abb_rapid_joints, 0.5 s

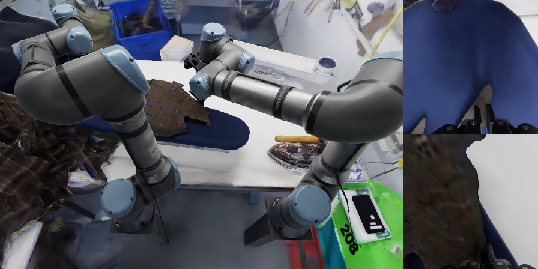R joints -40 -100 -100 -68 98 9, 429 54 197, -9 11 -99, 65 -75 -14, 10. L joints -54 -102 -96 -78 95 -55, 498 524 194, -14 0 -99, 99 1 -14, 10. Camera -187 40 953, 51 1 -86, 3 -100 1
T_ROB_R: MoveAbsJ [-40.2,-100.4,-100.1,-67.9,98.1,8.9], vmax, fine, tool0;
T_ROB_R: g_MoveTo 9.6;
T_ROB_L: MoveAbsJ [-54.4,-102.3,-96.0,-78.1,94.7,-55.5], vmax, fine, tool0;
T_ROB_L: g_MoveTo 10.0;

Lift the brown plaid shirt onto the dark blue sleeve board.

T_ROB_R: MoveAbsJ [-40.2,-100.5,-100.2,-67.9,98.1,8.7], vmax, fine, tool0;
T_ROB_R: g_MoveTo 49.6;
T_ROB_L: MoveAbsJ [-54.4,-102.3,-96.0,-78.2,94.7,-55.5], vmax, fine, tool0;
T_ROB_L: g_MoveTo 50.4;
